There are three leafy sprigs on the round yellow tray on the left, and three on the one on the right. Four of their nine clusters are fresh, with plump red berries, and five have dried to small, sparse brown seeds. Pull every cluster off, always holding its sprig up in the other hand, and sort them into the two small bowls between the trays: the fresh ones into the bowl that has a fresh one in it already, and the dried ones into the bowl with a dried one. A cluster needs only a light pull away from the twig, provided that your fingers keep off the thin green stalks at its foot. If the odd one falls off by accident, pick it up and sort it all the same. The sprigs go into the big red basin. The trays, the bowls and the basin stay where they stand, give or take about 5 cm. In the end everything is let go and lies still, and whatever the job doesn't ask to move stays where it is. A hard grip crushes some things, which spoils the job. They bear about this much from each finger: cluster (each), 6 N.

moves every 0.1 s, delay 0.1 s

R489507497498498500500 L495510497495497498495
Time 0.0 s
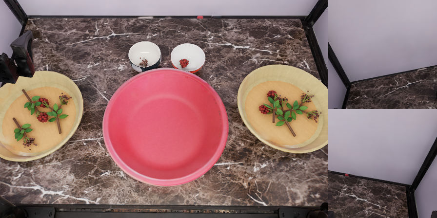C564 R592571338494524597598485510095 L423582333505514599598516493095

R479514495496496500500 L490520494491493496495
R467523492493494499491 L484531490485489493489
R461527489491493499491 L479538487482486490492
R452533486489492499487 L473549483477481487484
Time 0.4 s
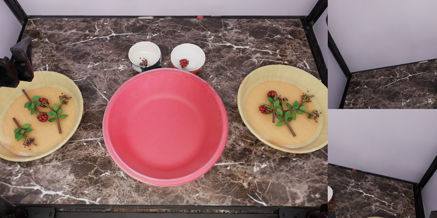C564 R582577337486530594597485519087 L420590331499526597599512497084

R445540484487491499492 L468557479473477485489
R438547484484491498487 L463564476469473483482
R436552485483491498491 L460567475466471482488
R437553485483492498487 L460566474466471482481
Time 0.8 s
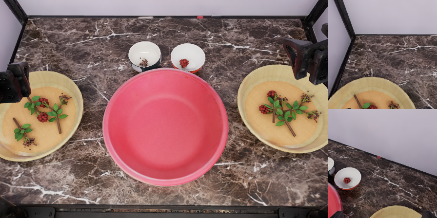C564 R561589331471543586592487537073 L411609326484554583599502517062

R438552484483492498491 L464564472467472481488
R439548485484492498487 L469562471468474481483
R439545486485492499492 L473560472469475481490
R446537488488493500490 L479555475472479482486
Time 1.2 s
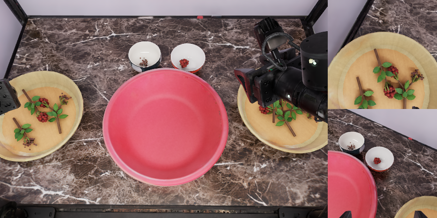C564 R542604326464557574586491550060 L399626320475577558591498542045

R451528489490494501495 L483550476474482484492
R461514491493495503494 L490541480480486487491
R465505494495495505500 L493534482483489489500
R468499496497496506495 L495528484485491491494
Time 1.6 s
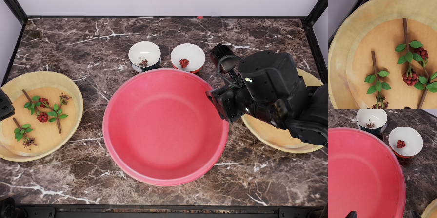C564 R529619322462569562582494557052 L392640315477591533580498560032

R468497496497496506500 L493525486486492492500
R473493498499497506500 L495518488489494495500
R480489500500498506500 L499512490493497497500
R487485502502499506500 L502506491496499498500
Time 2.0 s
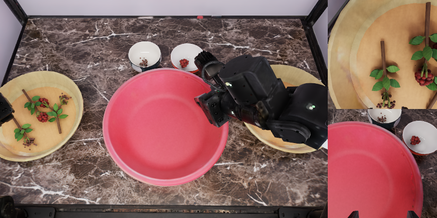C564 R523623320460572557580497560048 L390646313481596522575500566028

R489482502503499506500 L502504492496499499500
R490482502503500506500 L501503493497499499500
R490483503503500506500 L501502494497499499500
R491485502502500505500 L501502494
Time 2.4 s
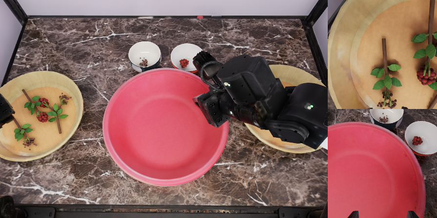C564 R522622320459571557580498560048 L390647312482596521575500566028

R494490501502500503500 L501501496
R497496500 L500501497
hold
R501502500
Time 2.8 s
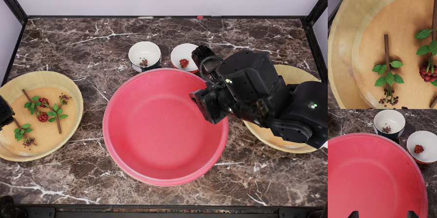C564 R520618321456568558579500561048 L390648310482597518574501567028

R501502501
R501502501
R501502501
R501502501
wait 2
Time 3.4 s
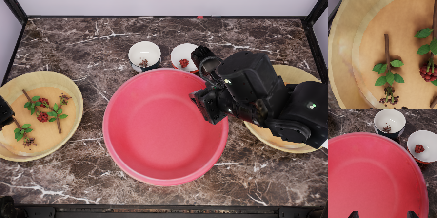C564 R520619321456568558579500561048 L390648310482597518574501567028

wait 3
L497503508502500500500
L494507515503499499500
L487520526502498498500
L481531535501497497500
L480539537500498497500
L481541537502499498500
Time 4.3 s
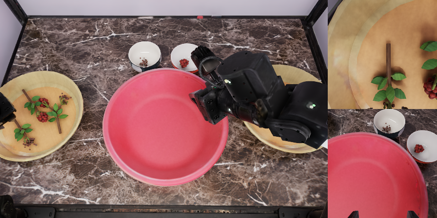C564 R520619321456568558580500560048 L387655315484598513571502570028

L488534530505501499500
L493530523506501500500
L498522512504502500500
L499516506502502500500
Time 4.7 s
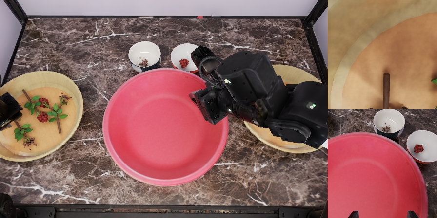C564 R520619321456568558580500560048 L383667320486598511569502572028

L499508504502502500500
L499503504502502500500
L499501504502502501500
L499501504
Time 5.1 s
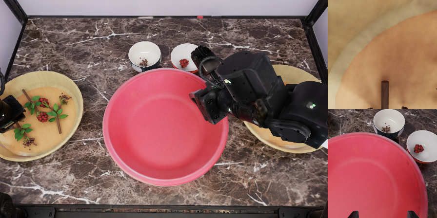C564 R520619321456568558580500560048 L383670320487599511570502572028

L499501504
L499501503
L499501502
L499500502
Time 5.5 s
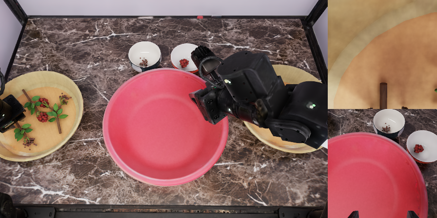C564 R520619321456568558580500560048 L383670321486598512570501571028

hold
hold
hold
L499502500
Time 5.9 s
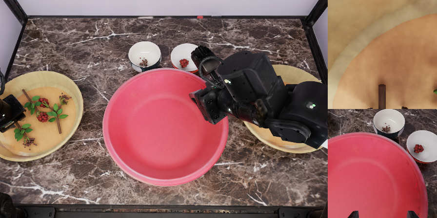C564 R520619321456568558580500560048 L383670322486598513571501570028

L499503500
L499506499
L499508499
L499508499
L499508500
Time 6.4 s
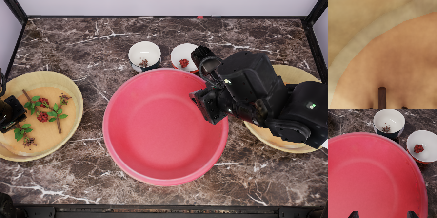C564 R520619321456568558580500560048 L383672321486598512571501570028

L500500500
hold
L500499500
L500498499
L500497499
L500496499
L499496498
L500495498
L500494498
L500493497
L500493497
L500492497
L500491497
L500491497500499500472
L500491497500499500472
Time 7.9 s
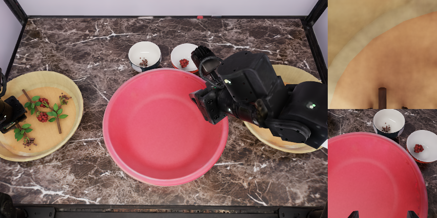C564 R520619321456568558580499560048 L383672321486598512571501570015

L500491498500499500485
L500491498500499500495
L500491499500499500495
L500491500501499500495
